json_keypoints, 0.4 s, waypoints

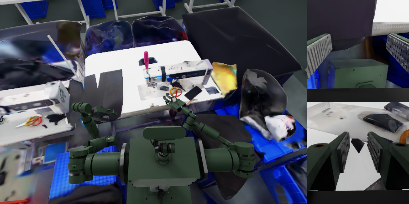R 630 -86 15, 77 51 -38, 56 -83 1, 27. L 437 353 51, 28 -44 -85, 11 -87 48, 77. Camera -188 42 1182, 55 -1 -83, -3 -100 -1
{"right": {"points": [537.5, -147.8, 59.8, 617.2, -67.0, 14.4, 643.0, -105.6, 14.7]}, "left": {"points": [403.5, 405.9, 153.2, 442.2, 311.3, 73.9, 431.9, 395.7, 27.3]}}

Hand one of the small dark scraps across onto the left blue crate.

{"right": {"points": [537.7, -147.6, 58.7, 617.4, -66.6, 13.6, 643.3, -105.3, 14.0]}, "left": {"points": [444.2, 357.0, 128.5, 488.5, 240.0, 101.3, 469.6, 284.6, 26.0]}}
